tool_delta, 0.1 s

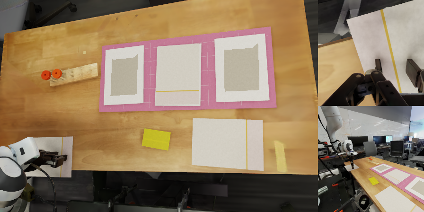R -571 692 -61, 3 100 0, -97 3 24, 37. Camera 706, -26 95 16, 97 26 0

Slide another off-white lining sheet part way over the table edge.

R519461500502501500499
